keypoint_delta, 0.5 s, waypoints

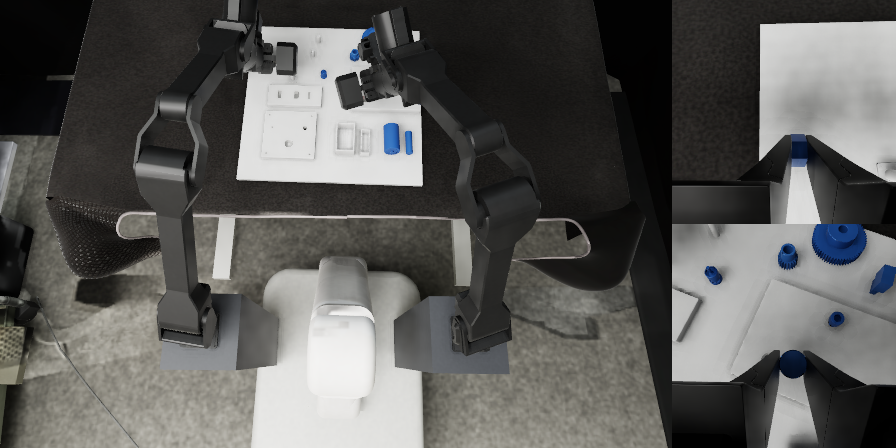R 78 762 533, -18 84 52, 95 1 32, 13. L -171 795 614, 4 84 55, 100 0 -7, 7. Camera 838, 0 96 29, 100 0 0

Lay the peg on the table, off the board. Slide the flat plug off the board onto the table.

R631503497542500517535500497 L435514463489501502501501499
